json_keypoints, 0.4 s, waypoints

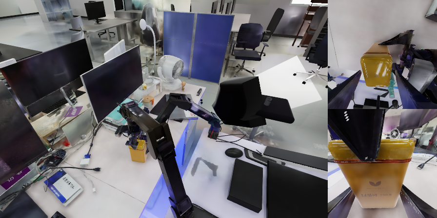R 349 106 46, -28 96 -8, 96 28 -2, 83. L 348 117 135, -1 1 -100, 28 -96 -1, 74. Camera -49 594 825, 35 -71 -61, -90 -44 0
{"right": {"points": [381.9, -9.1, 55.7, 299.0, 91.5, 47.0, 398.1, 120.1, 45.4]}, "left": {"points": [349.3, 116.3, 254.9, 360.9, 71.7, 134.4, 334.2, 162.3, 135.3]}}

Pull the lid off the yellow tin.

{"right": {"points": [381.9, -9.0, 55.7, 318.6, 97.2, 46.7, 378.2, 114.5, 45.7]}, "left": {"points": [348.9, 116.7, 251.8, 353.3, 97.8, 131.7, 342.0, 135.9, 131.9]}}
